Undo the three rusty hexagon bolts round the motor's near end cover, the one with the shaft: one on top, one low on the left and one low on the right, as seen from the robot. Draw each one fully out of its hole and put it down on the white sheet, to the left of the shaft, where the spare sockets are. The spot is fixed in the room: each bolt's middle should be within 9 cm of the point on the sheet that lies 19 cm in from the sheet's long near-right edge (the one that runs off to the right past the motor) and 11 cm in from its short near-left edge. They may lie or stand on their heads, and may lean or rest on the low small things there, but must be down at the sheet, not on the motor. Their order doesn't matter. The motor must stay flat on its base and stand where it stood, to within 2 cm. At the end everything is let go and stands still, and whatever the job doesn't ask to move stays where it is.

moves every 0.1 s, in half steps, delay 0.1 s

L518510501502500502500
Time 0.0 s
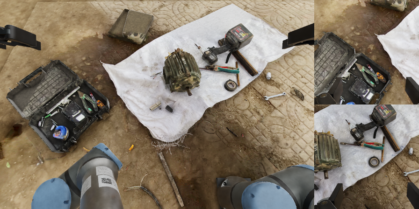C565 R592579330498587550600502500087 L411579331501587549600501497088

L538518502504500504500
L578540501511500509492
L606552502513498513492
L630566502517498517486
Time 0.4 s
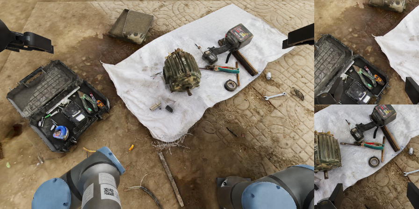C565 R592579330498587550600502500087 L420584331497585553600505497083

L634566504517498517493
L638570502517500517487
L638570504517498515493
L638570504517498515487
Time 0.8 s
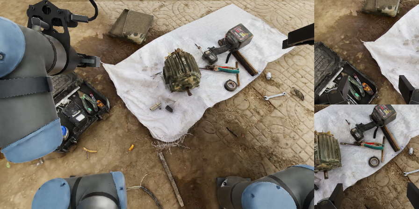C565 R592579330498587550600502500087 L445597331488578561599516499069

L638570504517498515493
L638570502517500517487
L638572502517498517493
L638570502517498517487
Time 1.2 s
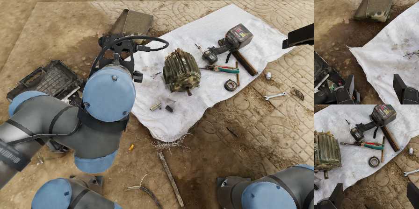C565 R592579330498587550600502500087 L470609332479569570596526503056

L638570504517498517493
L638566504517500517487
L638568504517498517493
L638568504517498517487
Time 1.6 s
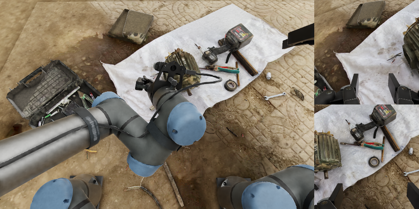C565 R592579330498587550600502500087 L496622333472558576593536507042

L640568504519498517493
L640568504519500515487
L638568504517500515493
L612566527513498513490
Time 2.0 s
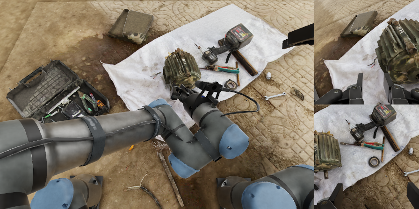C565 R592579330498587550600502500087 L521635333465545582589545513029

L587560549513498513500
L542542562508498508500
L511526557
L494510534
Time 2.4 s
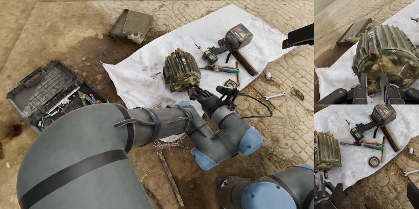C565 R592579330498587550600502500087 L535645343462537585585549517022

L499506514
hold
hold
L499500510
L497500518
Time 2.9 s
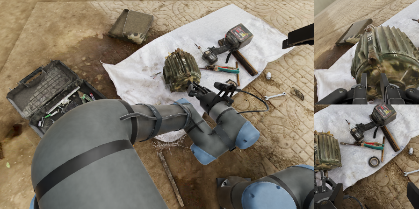C565 R592579330498587550600502500087 L535646345462537585585549517022

L496500526
L495500524
L495500524
L493500524
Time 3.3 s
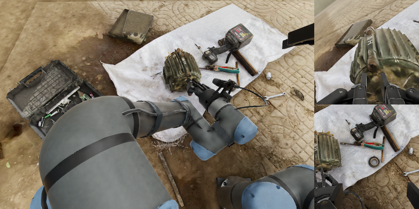C565 R592579330498587550600502500087 L534646349462537585585549517022

L495500520
L497500514
L500500506
hold
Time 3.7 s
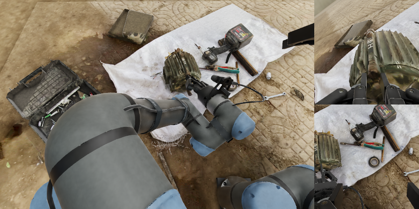C565 R592579330498587550600502500087 L533646352462537585585549517022

L500500500500500500478
L500500500500500500478
L500500500500500500480
L500502500498502500488
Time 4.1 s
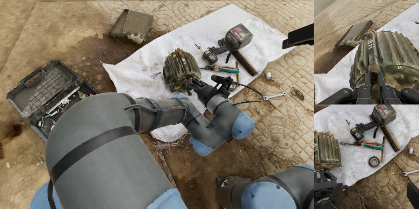C565 R592579330498587550600502500087 L533645352461537585585550517012

L500502500498502500488
L500502500498500500488
hold
hold
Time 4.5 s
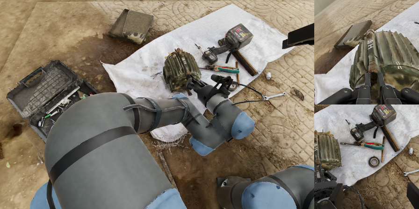C565 R592579330498587550600502500087 L533645352462537584585550517012

hold
hold
L500502498502500492490
L502502496503500484490
L502504496506500474490
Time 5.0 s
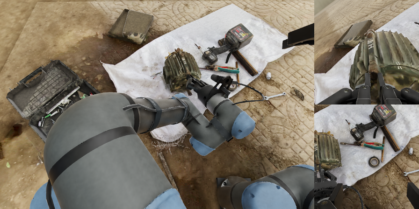C565 R592579330498587550600502500087 L533645352463538585587546517012

L504502498508500467490
L504502498508498461490
L504502498507498457490
L504502498509498457490
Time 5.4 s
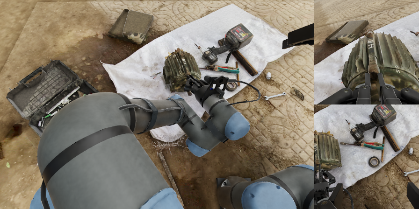C565 R592579330498587550600502500087 L534646352470541586594527520012

L504502500509498457490
L504502500509498457490
L504502498509498457490
L504500498509500457490
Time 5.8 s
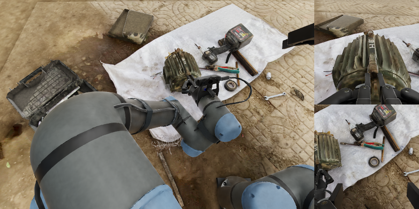C565 R592579330498587550600502500087 L534646352480542589597499522012

L504500498509498457490
L504500500509498457490
L504500500509498457490
L504500500509500457490
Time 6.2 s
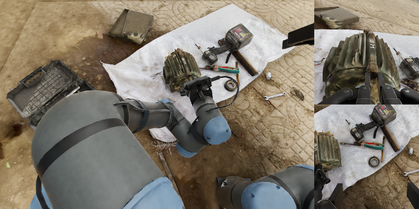C565 R592579330498587550600502500087 L535646352490540591593471523012

L504500498509500457490
L504500498509498457490
L504500498509498457490
L504500498507498457490
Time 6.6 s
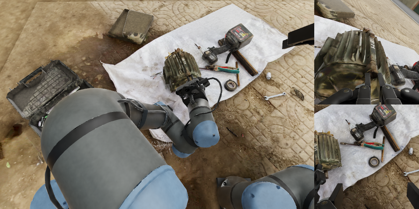C565 R592579330498587550600502500087 L535645352500536593581445521012

L504500498507498457490
L502502496504498474490
L500502496503500490490
L500504494
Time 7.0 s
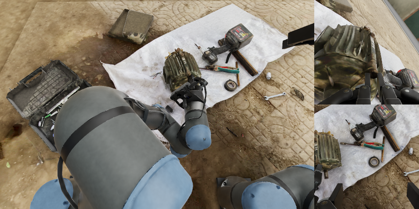C565 R592579330498587550600502500087 L536645352506531595567428519012

L500504494
L500502496
L500502496
L500502496
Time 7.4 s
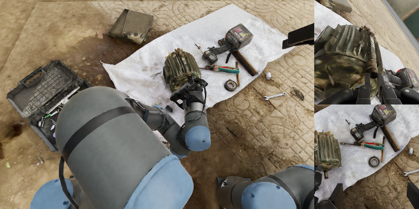C565 R592579330498587550600502500087 L536645351506530595567428518012

L502502494
L502500494
L502500496
L500500496
L500498496
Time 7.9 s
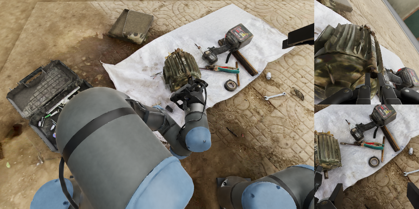C565 R592579330498587550600502500087 L536645350506531595567428519012

L502498496
L502498496
L502498496
L500498496
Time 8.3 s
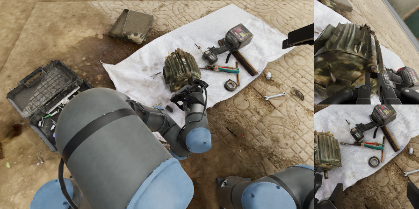C565 R592579330498587550600502500087 L536645349506531595567428519012

hold
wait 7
L502498498
L505498484
L508498469
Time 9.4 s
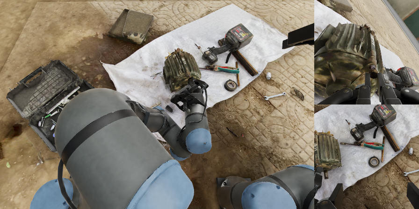C565 R592579330498587550600502500087 L536645349506530595567428519012

L509498445
L510500433498502502490
L464518434491518521490
L419536447484532539490
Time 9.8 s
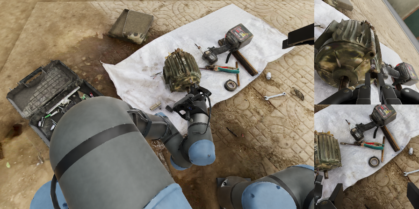C565 R592579330498587550600502500087 L537645339508531595568429518012

L376550465481544553490
L372552474481546555490
L365554480479548555490
L366554478479548555490
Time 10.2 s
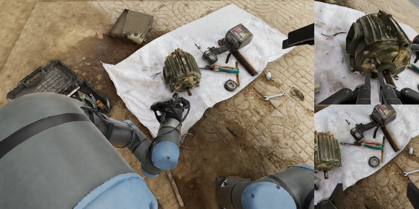C565 R592579330498587550600502500087 L516654332520547586590457503012

L365554480479548555490
L366556478479548557490
L389568483483538547490
L413582487488530537490
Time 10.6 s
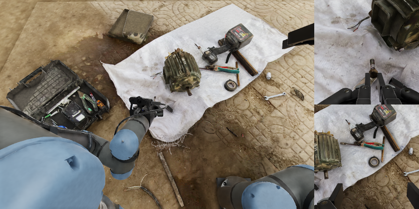C565 R592579330498587550600502500087 L492664328524565572597489478012

L454584495493516518490
L480574497496508508490
L500552498
L498538500
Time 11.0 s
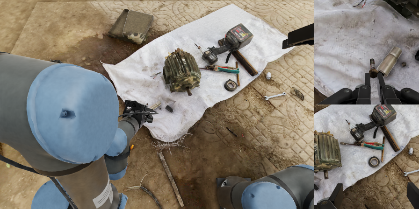C565 R592579330498587550600502500087 L483678326523571567595500468012

L500516502500500500514
L500508502500500500509
L500502500500500500509
hold
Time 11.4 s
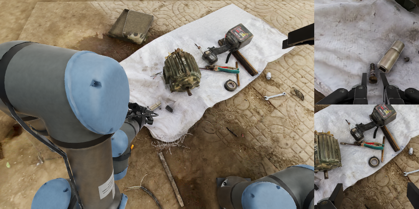C565 R592579330498587550600502500087 L483681326523571567595500468021

hold
hold
hold
L500482500
L500462502
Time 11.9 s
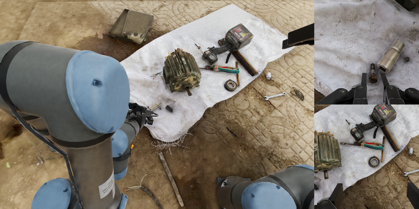C565 R592579330498587550600502500087 L483681326523571566595500468021

L520432507506492508500
L541420510513486515500
L585444517524474531500
L565478512517480523500
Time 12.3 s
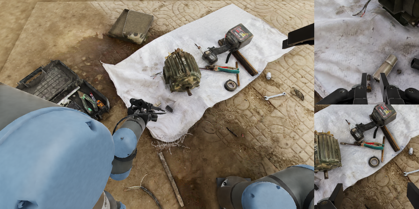C565 R592579330498587550600502500087 L489669328510568573597511476021

L589506515524474531500
L597508520526468536500
L640508524537460550500
L611512539531466542500
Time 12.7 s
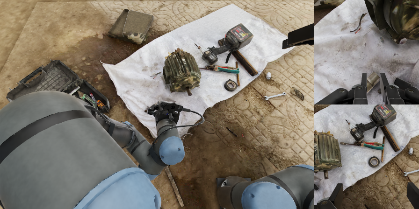C565 R592579330498587550600502500087 L505670331484556581595532496021

L588518557526472536500
L540520564513484519500
L511516553506492508500
L492508531
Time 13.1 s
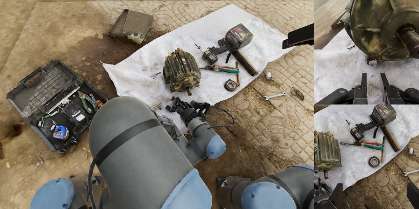C565 R592579330498587550600502500087 L519673341462539584585550516021

L499504514
hold
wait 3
L499500510
L495500520
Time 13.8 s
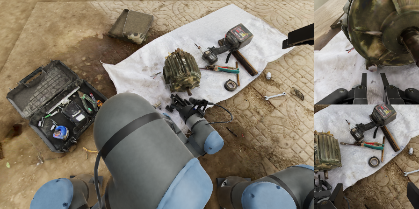C565 R592579330498587550600502500087 L518674344461539584585549517021

L495500522
L497502514
L498502506
L500500500
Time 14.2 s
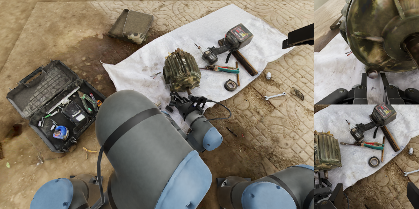C565 R592579330498587550600502500087 L518674347461539584585549517021

L500500500500500500480
L500500498500500500480
L500498498500500500481
L500498498500500500488
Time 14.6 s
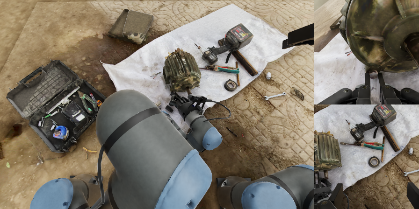C565 R592579330498587550600502500087 L518674347461539583585549517012

L500500498500500500488
L500498500500502500488
L500498500
hold
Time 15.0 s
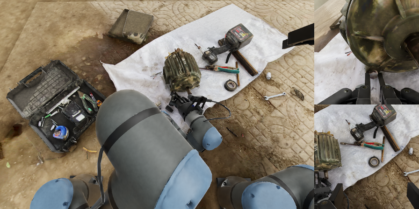C565 R592579330498587550600502500087 L518674347462539584585549516012

hold
hold
L502502498502498494490
L502502496503498486490
L502502496506498474490
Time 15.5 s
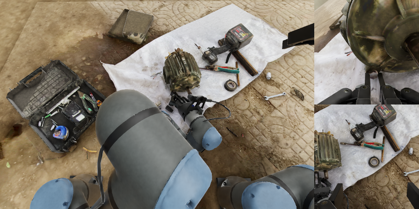C565 R592579330498587550600502500087 L518674347462539584586547517012

L504500496508500465490
L504500498510498459490
L504500498509498457490
L504500498507498455490
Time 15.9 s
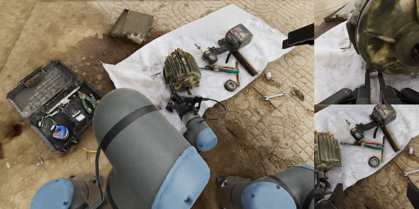C565 R592579330498587550600502500087 L518674347470542585594526520012

L504500498507498455490
L504500498503498456490
L504498498501498456490
L504498498499500456490
